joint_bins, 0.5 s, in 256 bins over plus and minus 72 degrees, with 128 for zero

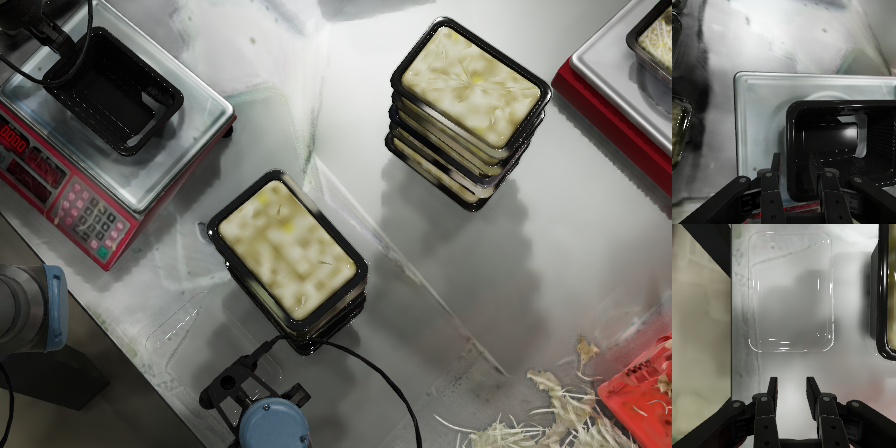R joints -23 -82 -139 -41 94 -23, 251 -60 75, 1 17 -99, 100 0 1, 33. L joints -41 -80 -119 -76 78 43, 389 518 180, 13 -22 -97, 11 -97 24, 33. Camera 263 -194 1519, 17 18 -97, 73 -68 0

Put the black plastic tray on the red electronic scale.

128 128 128 128 128 128 96 129 130 138 116 128 130 97
